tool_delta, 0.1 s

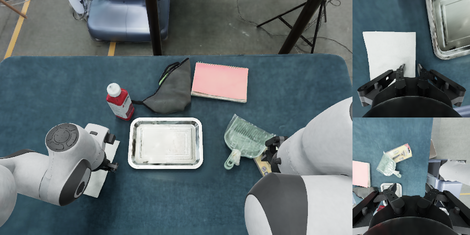R 201 559 80, -2 100 -3, 1 -3 -100, 85. L -249 838 164, 0 100 0, 96 0 -28, 38. Camera 864, -1 93 38, 100 1 0

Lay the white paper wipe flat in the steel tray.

L504503506500500500500
